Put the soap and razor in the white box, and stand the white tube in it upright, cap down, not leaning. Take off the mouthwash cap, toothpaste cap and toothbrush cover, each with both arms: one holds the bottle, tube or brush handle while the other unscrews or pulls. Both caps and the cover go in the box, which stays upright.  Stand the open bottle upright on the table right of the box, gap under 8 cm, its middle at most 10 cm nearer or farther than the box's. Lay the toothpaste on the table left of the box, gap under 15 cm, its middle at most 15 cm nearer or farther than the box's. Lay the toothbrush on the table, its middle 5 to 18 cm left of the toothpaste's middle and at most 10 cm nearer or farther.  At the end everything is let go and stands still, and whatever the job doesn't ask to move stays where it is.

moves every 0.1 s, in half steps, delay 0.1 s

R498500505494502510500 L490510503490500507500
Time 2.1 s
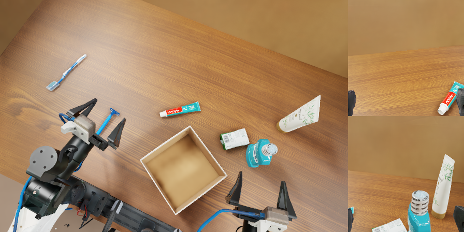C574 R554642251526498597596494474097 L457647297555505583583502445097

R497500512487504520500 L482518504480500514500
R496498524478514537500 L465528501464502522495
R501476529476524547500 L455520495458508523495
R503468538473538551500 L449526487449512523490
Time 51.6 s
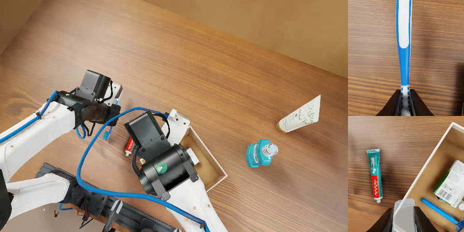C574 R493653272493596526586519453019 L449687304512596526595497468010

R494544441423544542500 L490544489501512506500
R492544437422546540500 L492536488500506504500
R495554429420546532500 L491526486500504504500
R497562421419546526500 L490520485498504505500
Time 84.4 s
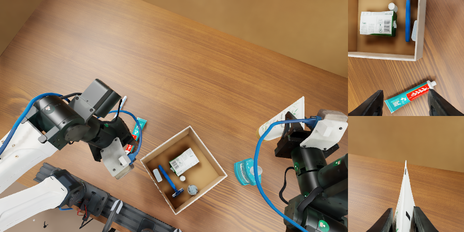C574 R564623284508538592599504490020 L471655271542589484425525439044

R369444437509488500500
R376450429509488500500
R384458425509488500500
R402474421508490498500
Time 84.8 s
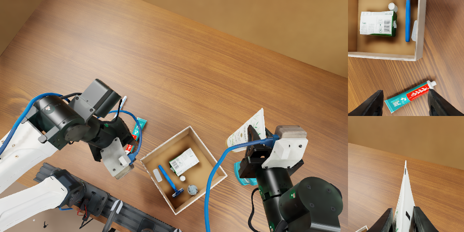C574 R541616275496536593600504503020 L471655271542589484425525439044

R416490419506492499500
R440516427503494496500
R455534440502496495500
R477554458501500493500
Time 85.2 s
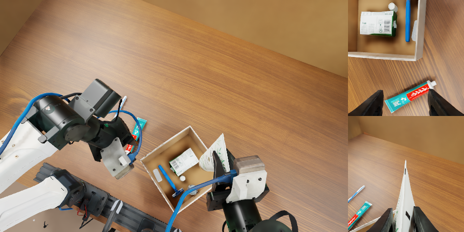C574 R523616262484535592599502516020 L471655271542589484425525439044

R491564469502502495500
R511578481503506496500
R519582489506506499500
R520584495504504500500
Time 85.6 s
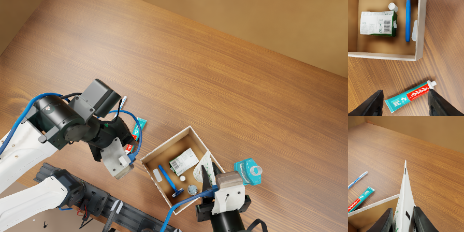C574 R520629257482537591598500519020 L471655271542589484425525439044

R518584496
R513572498
R503562496
R501546497506498499500
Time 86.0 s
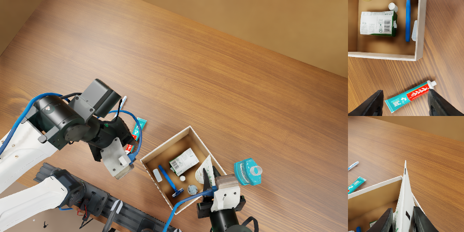C574 R522644257485538591599500516020 L471655271542589484425525439044

R501538497506498499500
R500524500506498499500
R500516500506498499500
R499508498
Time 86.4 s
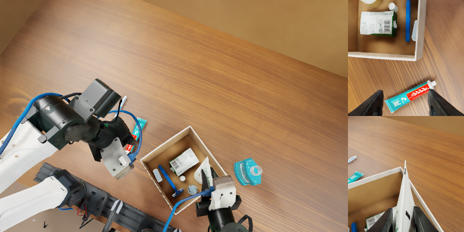C574 R522651257485537592599500516020 L471655271542589484425525439044

R501506497
R501506497
R501506497
R501506497
R503506496
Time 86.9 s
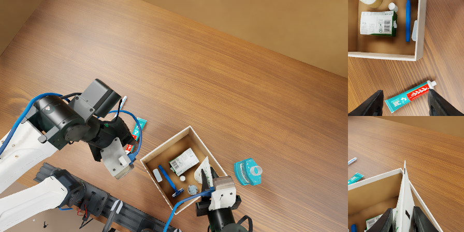C574 R522651257485536592599500516020 L471655271542589484425525439044

R501506497
hold
hold
hold
